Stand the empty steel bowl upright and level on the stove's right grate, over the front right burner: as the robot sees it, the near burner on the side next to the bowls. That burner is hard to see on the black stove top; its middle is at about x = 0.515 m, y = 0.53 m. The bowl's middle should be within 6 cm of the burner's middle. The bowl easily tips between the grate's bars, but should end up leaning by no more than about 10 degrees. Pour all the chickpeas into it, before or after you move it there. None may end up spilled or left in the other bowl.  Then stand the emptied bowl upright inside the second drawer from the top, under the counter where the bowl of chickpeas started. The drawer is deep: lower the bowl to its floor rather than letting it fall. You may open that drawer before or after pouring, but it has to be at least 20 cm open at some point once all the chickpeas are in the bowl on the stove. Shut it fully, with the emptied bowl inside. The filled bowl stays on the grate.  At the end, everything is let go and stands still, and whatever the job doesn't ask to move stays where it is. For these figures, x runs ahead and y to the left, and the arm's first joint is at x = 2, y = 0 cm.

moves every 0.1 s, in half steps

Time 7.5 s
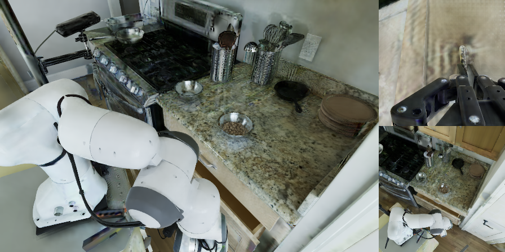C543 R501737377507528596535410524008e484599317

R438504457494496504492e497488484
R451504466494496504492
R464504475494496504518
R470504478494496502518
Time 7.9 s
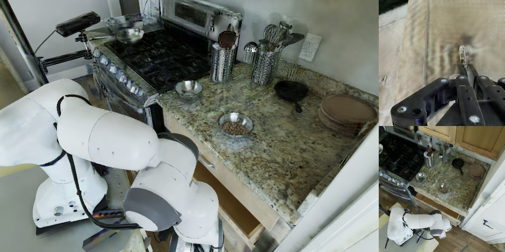C543 R497737374506528596535410524008e484599315

R470504480492496505517
R473500486492496505509
R475492488488496507500
R479482488487496509500
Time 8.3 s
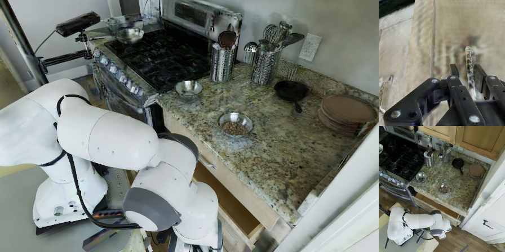C543 R495739371506531595536411527026e484598315

R486456475481498512500
R495432466475500514500
R508394451471502514500
R520362442469504512500
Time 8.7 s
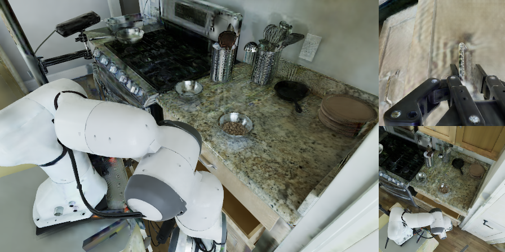C543 R497733367505540591539415535026e486587317

R523340436467506513500
R523326434465508511500
R519322434465510511500
R515322437465510511500
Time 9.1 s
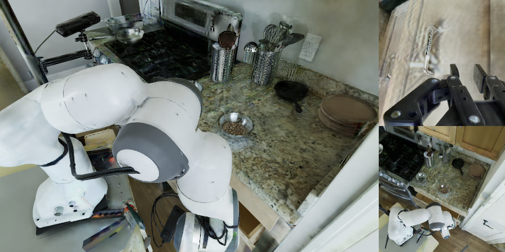C543 R505713357507554584542422546026e485561321

R513326437467510511500
R511328437467512511500
R516354445463514511505
R518376452461518509505
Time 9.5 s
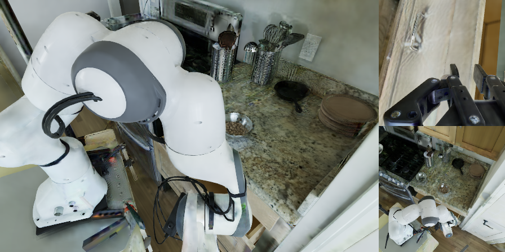C543 R511694349510565575546430554026e478539327

R522422468456520507528
R525460482456524505523
R517488491464524505529
R510504497472520506520
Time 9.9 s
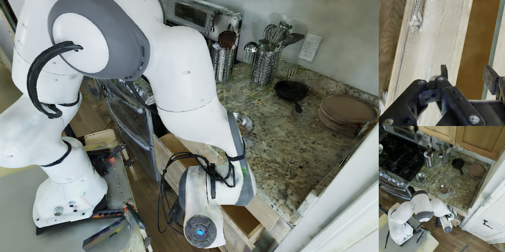C543 R518686346517579559552442563050e471527335

R498504494482514505511
R493500488490510505500
R491496487494508502500
R491494487496506502500
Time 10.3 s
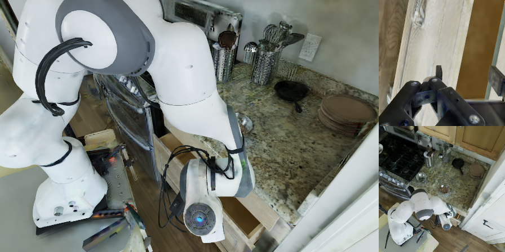C543 R519687347518582554555446564062e471526338

R489494487496504502500
R489494489
R491492491
R494490494
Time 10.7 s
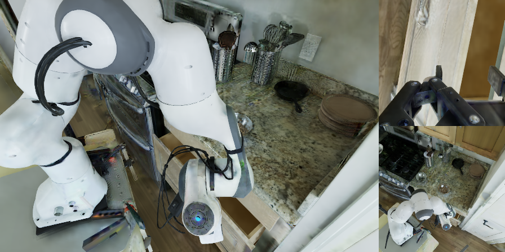C543 R518688345518583552556448564062e471526338

R498490498
R498492500
R500494502
hold
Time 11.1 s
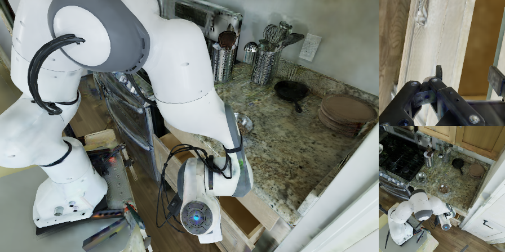C543 R518686345519583552557448563062e470525338

hold
hold
R498504498
R498504498
R498504498
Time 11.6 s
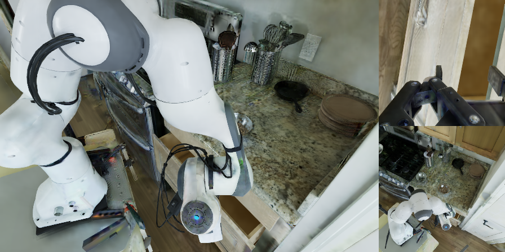C543 R518686345518583552557448564062e469525338

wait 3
R508508503
R519512507
R539528517
R560542523
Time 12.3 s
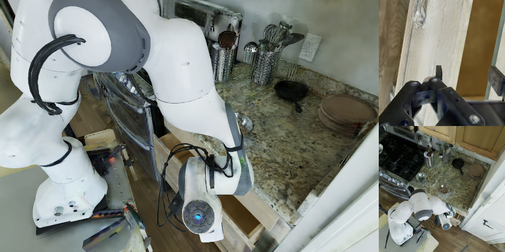C543 R520686346518583552556447564062e470526338

R562566523
R554586518
R535606511
R522616504
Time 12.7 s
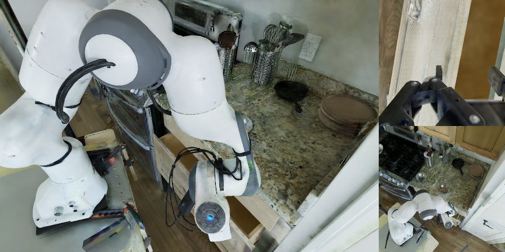C543 R525694349517583553557448564062e476533338

R518608501
R516594499
R512566493
R505542490498502496500
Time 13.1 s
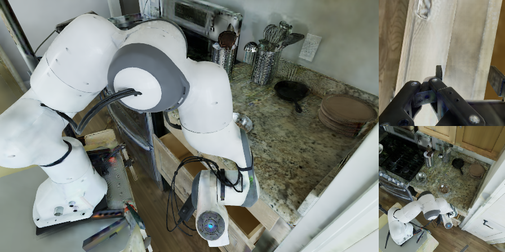C543 R525706349516583553558449563062e482542337

R490526477492504503500
R475518466489504509500
R459514457483506519500
R440516444476508530500
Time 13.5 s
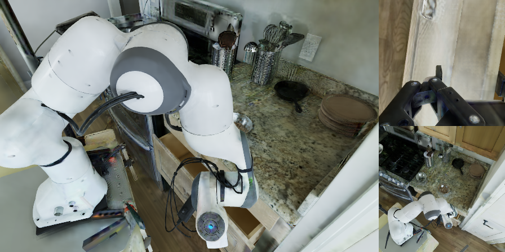C543 R523707347513585551562453563062e482543338

R422516430469508539500
R409518419465508541500
R401522413463508541500
R397524412463508541500
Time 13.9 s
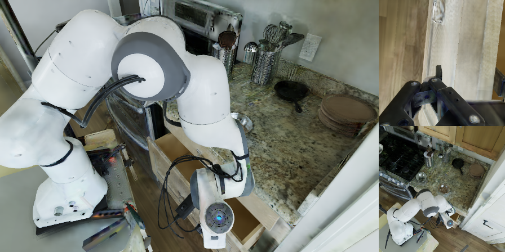C543 R515707341499591540571472564062e481541343

R397524414469506535500
R397522418474504530500
R400518423482502521500
R402516425485502515500
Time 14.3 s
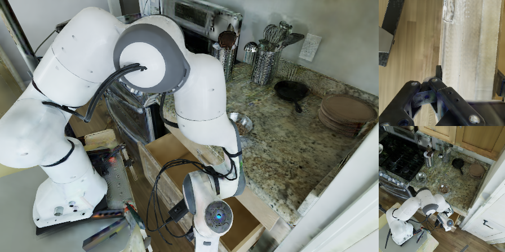C543 R506708333489594532575487564062e481541346

R408516431489502511500
R413514435491500509500
R423512444494498506500
R434510453496496504500
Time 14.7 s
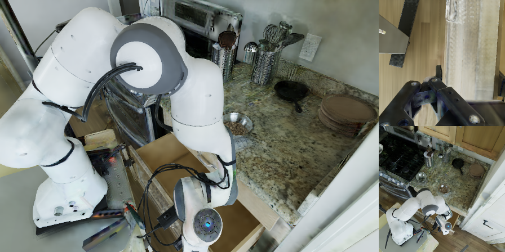C543 R496708325486595528578493563062e481541345

R449510464496496502500
R462510471
R477504484
R487498491
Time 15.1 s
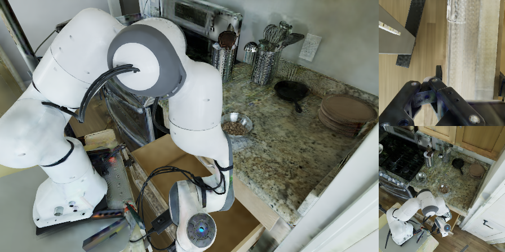C543 R491709321484595527578495562062e481540343

R500478500
R506460506
R515432511504496496500
R521406518505498492500e444416508
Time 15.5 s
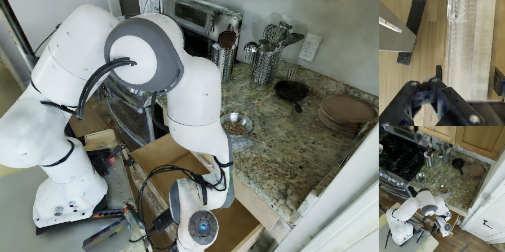C543 R492705321485595526577495564062e479537344

R521378535513500485493
R518358547517502481493
R512338573520502476491
R507328594522504472500
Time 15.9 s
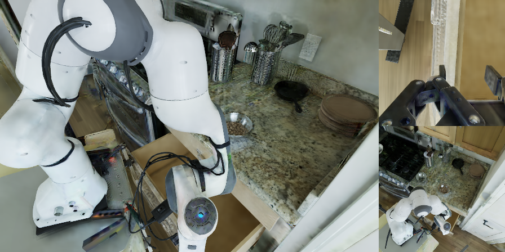C543 R496689326493595531576485563052e467523344

R503318622524504468493
R501314640523506464500
R500312652523506462492
R500312656525506462500
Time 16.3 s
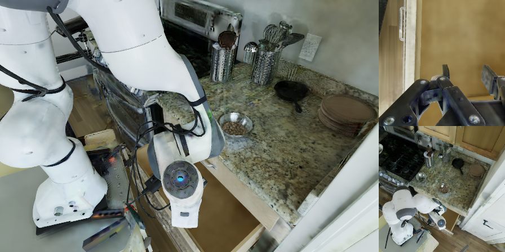C543 R498669340505592538574471560046e447507344

R496324661521500462493
R495338663517496465500
R487366673512484469500
R484390682506474473500
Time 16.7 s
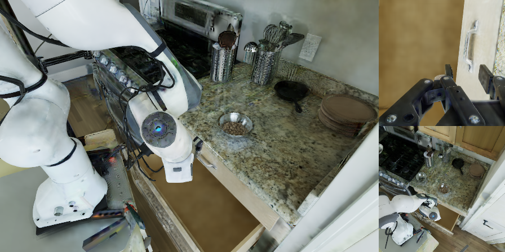C543 R499645367518587547564453561039e416499342

R483412690502466478500
R483428694501460482500
R485436696499458484500
R489442695499456484500
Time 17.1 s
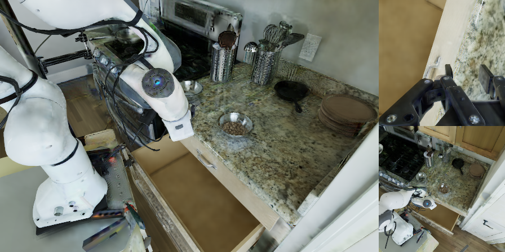C543 R496635391517586549547450572039e406499342

R495448697499458486494
R497456695497460488494
R501476689497464490495
R502492684498468494500
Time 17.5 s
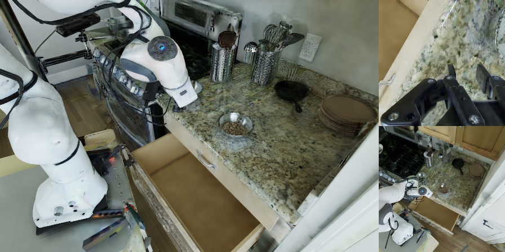C543 R494626418513585551527448581033e406499346

R503508662498474496500
R505516644498480498500
R506518608498486500500
R506518582498490502500
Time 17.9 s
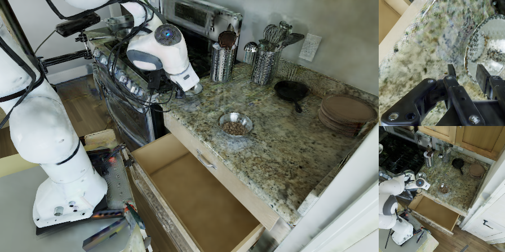C543 R493626439510586550514449585033e415499354

R506514554
R507510536
R504506526
R502504522
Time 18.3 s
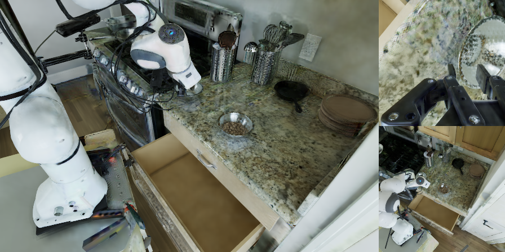C543 R494627442509586550513449585033e418500356

R500504520
R500504520
R499504518
R499504512
